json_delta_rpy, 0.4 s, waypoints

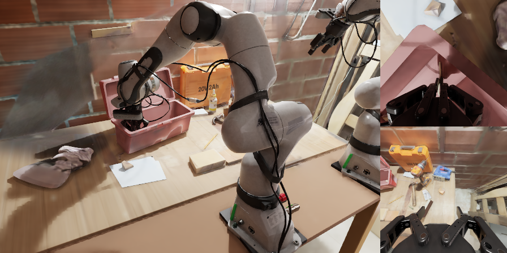R 353 -337 384, 48 1 -87, -1 -100 -1, 90. L 602 470 32, -1 -1 -100, 57 82 -1, 9. Camera -408 725 633, 78 -41 -48, -47 -88 0

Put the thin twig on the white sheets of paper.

{"left": {"position": {"x": -38.6, "y": 3.2, "z": 131.8}, "rotation": {"roll": 0.4, "pitch": -0.1, "yaw": -6.8}, "grip": 0.00}}
